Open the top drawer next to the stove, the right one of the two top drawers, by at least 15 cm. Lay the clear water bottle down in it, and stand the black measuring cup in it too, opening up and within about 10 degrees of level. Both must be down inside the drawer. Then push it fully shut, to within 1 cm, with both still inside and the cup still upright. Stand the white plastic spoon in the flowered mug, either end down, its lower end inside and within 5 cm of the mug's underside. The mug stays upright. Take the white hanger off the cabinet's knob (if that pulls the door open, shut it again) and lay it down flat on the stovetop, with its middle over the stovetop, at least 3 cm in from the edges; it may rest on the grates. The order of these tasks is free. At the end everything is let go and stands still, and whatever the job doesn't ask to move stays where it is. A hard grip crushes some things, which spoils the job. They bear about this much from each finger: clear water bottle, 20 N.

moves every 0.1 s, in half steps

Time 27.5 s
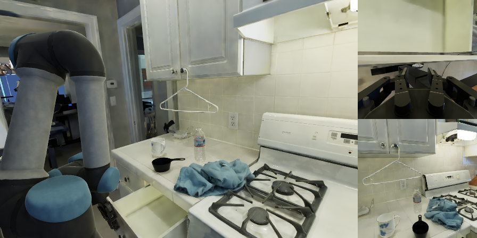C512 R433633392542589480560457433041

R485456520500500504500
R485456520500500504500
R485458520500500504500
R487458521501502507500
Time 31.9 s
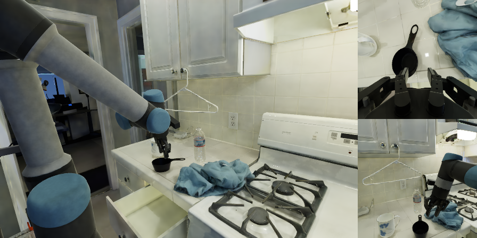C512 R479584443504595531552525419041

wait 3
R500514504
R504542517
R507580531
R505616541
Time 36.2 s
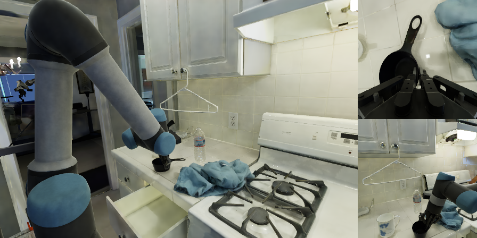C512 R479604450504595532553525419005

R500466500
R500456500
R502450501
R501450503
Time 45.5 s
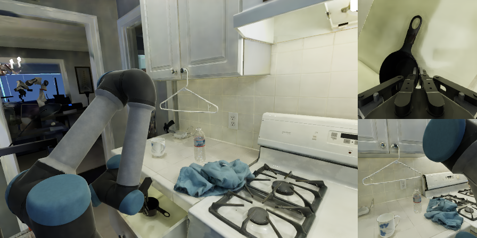C512 R455646425528594517470526408005

R498500499500500500521
R498500499500500500521
R498500499500500500512
hold
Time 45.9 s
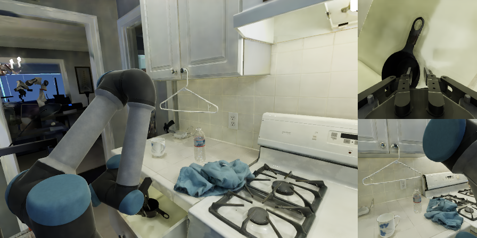C512 R455646425528594517470526408025

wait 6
R498488499
R497478497
R497476497
R495468496
R495464496
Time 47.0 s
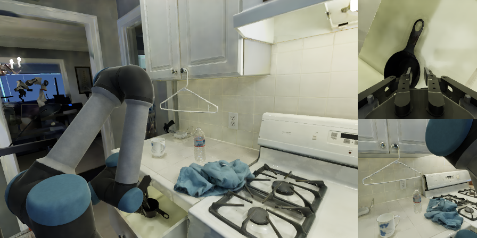C512 R455644425528594517470526408025

R493458495
R493454495
R493456495
R492454492500500500540
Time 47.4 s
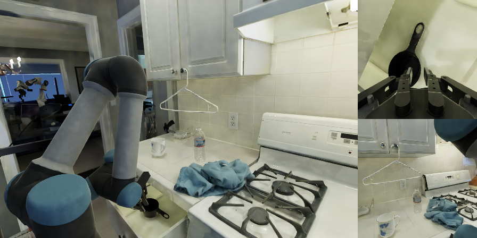C512 R454638424528594517470526408025

R492454492500500500540
R490454492500500500540
R489452491500500500540
R489454491500500500540
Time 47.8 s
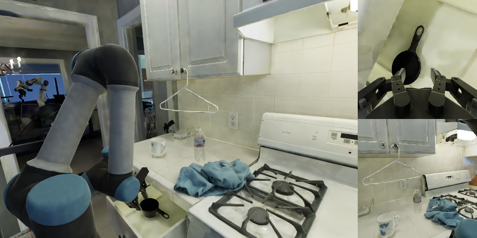C512 R453633423528594517470526408059

R489454489500500500533
R489454489500500500519
R490464492500500500519
R494476493500500500511
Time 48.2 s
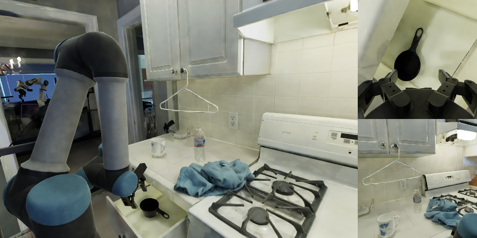C512 R452628422528594517470526408084

R497486497
R499492497
hold
hold
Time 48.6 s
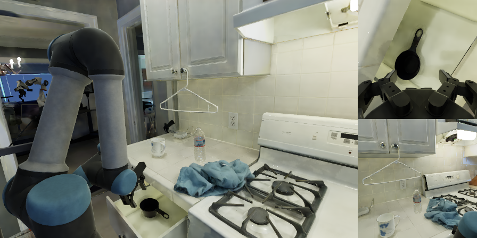C512 R451627422528594517470526408085

hold
hold
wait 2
R509476510497488486500
R522416531492460458500
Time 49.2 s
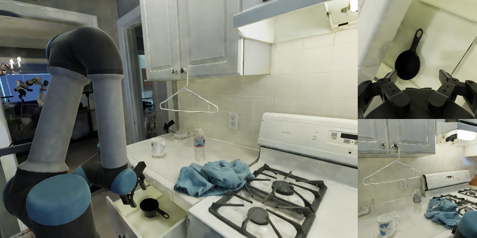C512 R452625422529594517472526408085

R529348549487436427500
R528326553485432420500
R519354543490446435500
R509398530494464456500
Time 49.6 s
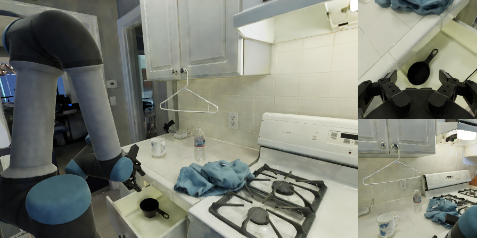C512 R455609427550584523503524403085

R504442517497480477500
R502470510498490488500
R501486507500496496500
R500492504
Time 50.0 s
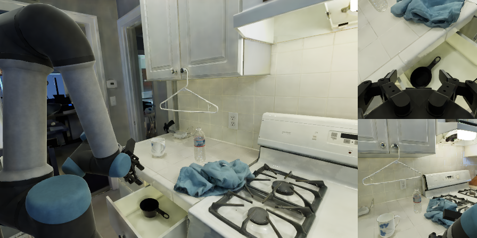C512 R455603428554580525511523403085

R500496504
hold
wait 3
R504500506500498500500
R522492526500494496500
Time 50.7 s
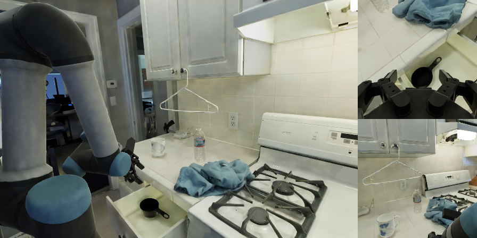C512 R455603429554580525511523403085

R546478556499486491500
R580460589500478485500
R613442618501470477500
R645426636500464470500
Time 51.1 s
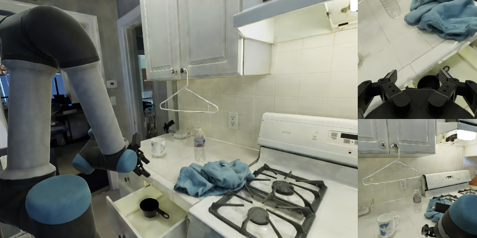C512 R463598439557577530520522405085

R673412646499460461500
R694402643495458455500
R655422606496468464500
R660420595493470460500
